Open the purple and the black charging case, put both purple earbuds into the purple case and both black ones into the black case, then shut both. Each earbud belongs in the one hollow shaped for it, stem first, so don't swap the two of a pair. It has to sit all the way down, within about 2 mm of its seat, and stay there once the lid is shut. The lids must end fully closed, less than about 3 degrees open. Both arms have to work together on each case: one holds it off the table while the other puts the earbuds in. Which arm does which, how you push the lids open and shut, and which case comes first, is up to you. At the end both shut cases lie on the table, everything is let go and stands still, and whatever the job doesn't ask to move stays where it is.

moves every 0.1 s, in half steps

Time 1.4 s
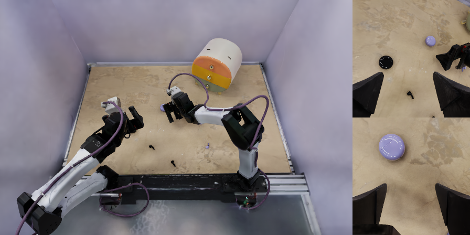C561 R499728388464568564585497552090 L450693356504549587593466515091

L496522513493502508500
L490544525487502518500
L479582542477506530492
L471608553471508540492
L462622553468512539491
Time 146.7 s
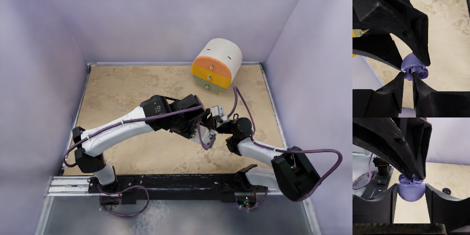C561 R509671334402479494496492600049 L510670335541588524459541419015

L498500501500500500506
L498500501500500500505
L497502504
L495502507
L492498506
L478474500
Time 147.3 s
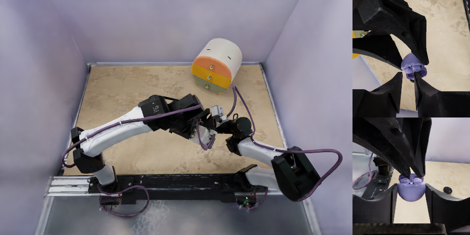C561 R509672335402480494496494600049 L510669334542588522459541418021

L461450495
L445438490501498506500
L435444486499498512500
L445484490495500521500
L460520496493500526500
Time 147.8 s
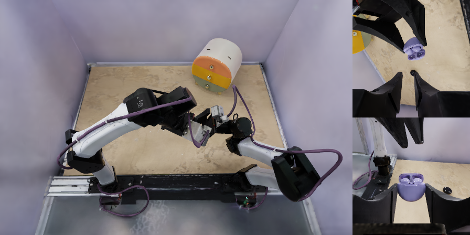C561 R509672334402479494496493600049 L504658332543587522459541418021

L476534501492500524500
L488532506494500519500
L495528507497500515500
L498524510497500513500
L500522509499500512500
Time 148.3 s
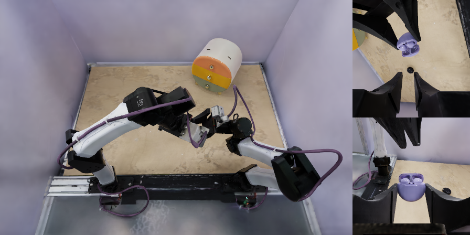C561 R509671334402479494496492600049 L501659331539590520458537417021

L500522509499500512500
L500520509499500512500
L499514507501500506500
L498504505
L496498502
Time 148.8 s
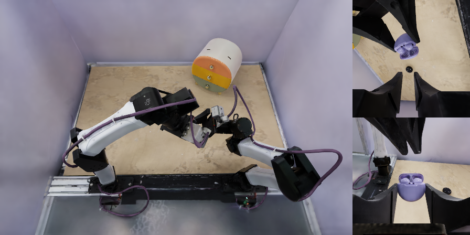C561 R509672334402479494496493600049 L502663332535592519455534417021

L496498502
L496498502
L498496501
L498494501
L500494500
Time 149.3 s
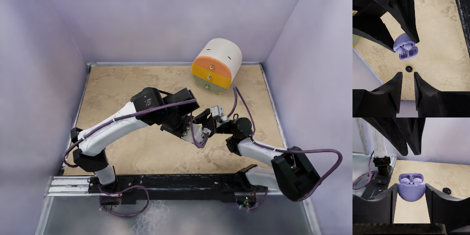C561 R509672334402479494496493600049 L501663332534592519455534417021

L500494500
L500494500
L502494499
hold
hold
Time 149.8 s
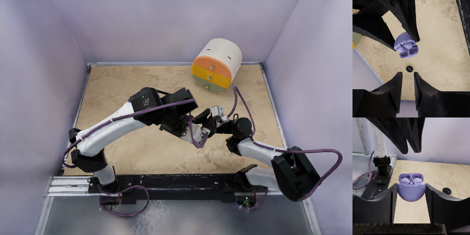C561 R509672334402479494496493600049 L501662332535592520455535417021

hold
R499514530491516500490 L502508504499498503500
R500526556482532500490 L501516506497498508500
R512560597472560494490 L499532512496496513500
R523586628465580489490 L498546517494496519500
R545614639464592478490 L497554520493494522500
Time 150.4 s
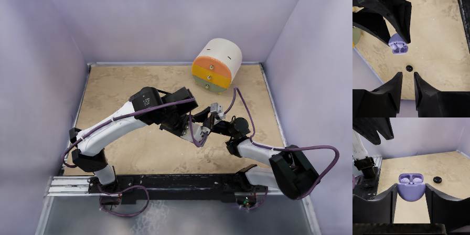C561 R510679346404482522521506598049 L501664333533592520456534417021

R562630637464596469490 L496558518491496522500
R582642620468594460490 L497550513494496519500
R599648604473590451490 L498540510495498516500
R614652581473584444490 L501530506495498512500
R624650562474578437490 L503524505496500509500
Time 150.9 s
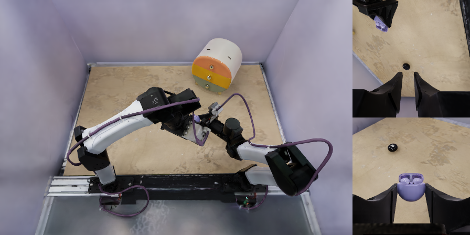C561 R524706364429514569570513570049 L500668335527594519456529415021

R606636540471558439490 L503522505496500509500
R584622527469542444490 L502522504496500509500
R551594516471522457490 L504522503497500508500
R525560514475510470490 L504522503497500508500
R507524514484502481490 L502520504497500508500
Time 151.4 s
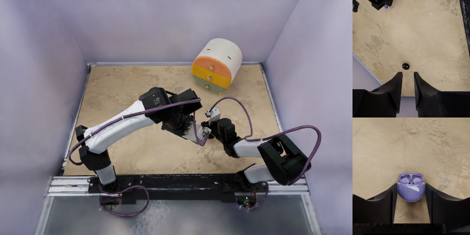C561 R537728366455549575586501550049 L500670335525595518455528415021

R501508511489498488490 L501514502498500505500
R500506504490498489490 L500506500
R501508497489496492490
R504508494486496491490
R506512486486496489490
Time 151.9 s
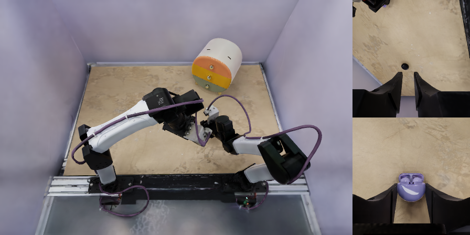C561 R537730366458555573587500550049 L500671335523596517455526415021

R508516480483496489490
R510516477481496489490
R509510482484496490490
R501496493489496492490
R503498492490496494490
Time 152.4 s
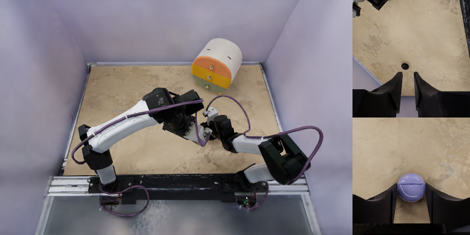C561 R539734363463565567587500549049 L500671336523596517455527415021

R502500490490496494490
R502500490491496496490
R502502490493496495490
R502502490494496496490
R500502491494494496490
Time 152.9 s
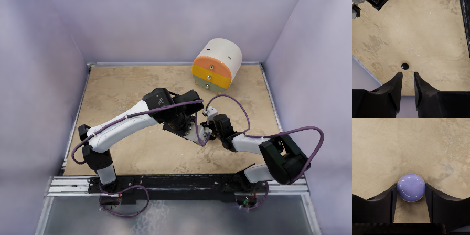C561 R540734363463566565587500549049 L500671336523596517455527415021

R503502492494496496490
R500500491494496496490
R500500491495494498490
R500502491495494498490
R500500491496496497490
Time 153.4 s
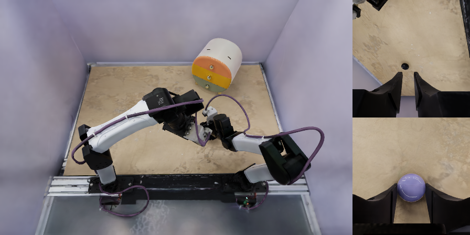C561 R540734363464567564587499550049 L500671336523596517455527415021

R501500493
R500500496
hold
hold
hold
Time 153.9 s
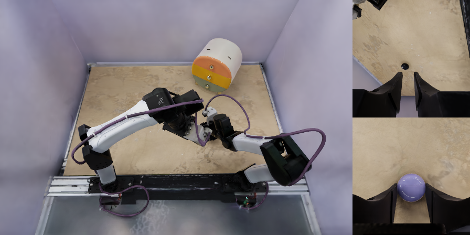C561 R540734362464569563586499550049 L500671336523596517455527415021

R497500499501498502517
R497500499501498502517
R497500499501498502516
hold
hold
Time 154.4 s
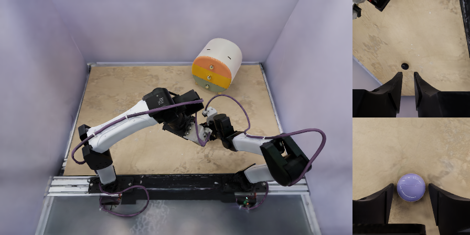C561 R540734362464569563586499551065 L500671335523596517455526415021

hold
hold
R497476504
R497454508
R497428508
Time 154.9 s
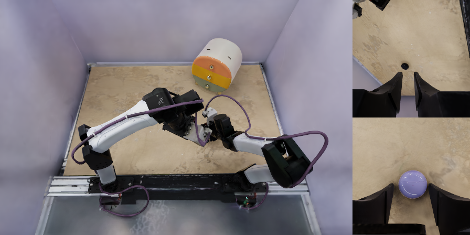C561 R540734361464570561586499551065 L500671335523596517455526415021

R496402513
R496408513505502502500
R500430504
R504464500
R504482500
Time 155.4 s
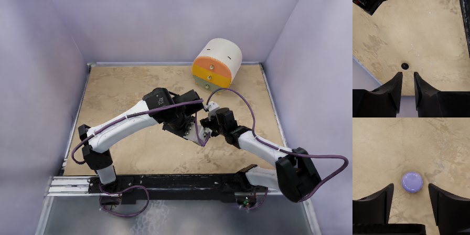C561 R540722361463569562586499552065 L500671335523596517455526415021

R499482507
R496474513506502504500
R494472519509502504500
R494472519509502504500
R494478514506502504500
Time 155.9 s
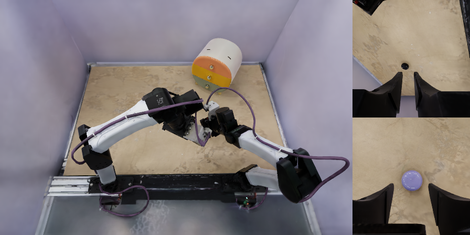C561 R540721361463570561586500552065 L500671335523596517455527415021

R498486510
R500494504
hold
hold
hold
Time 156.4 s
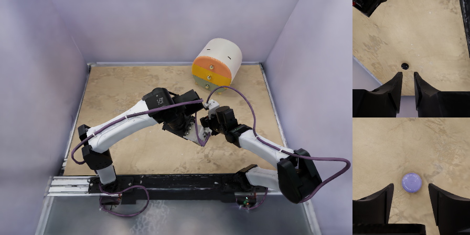C561 R540719362463569562586499552065 L500671335523596517455527415021

hold
hold
hold
hold
hold
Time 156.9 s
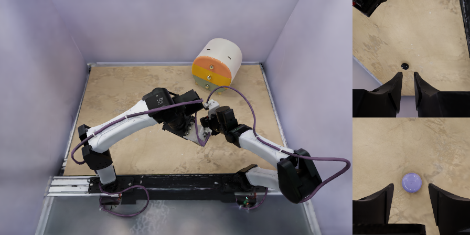C561 R540719362463569562586499552065 L500671335523596517455527415021

hold
hold
hold
hold
hold
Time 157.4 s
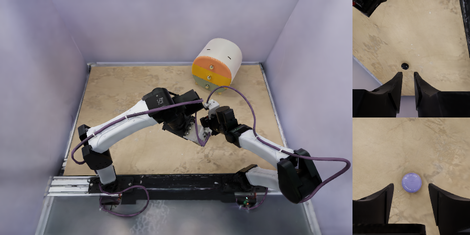C561 R540719362463569562586499552065 L500671335523596517455527415021

done
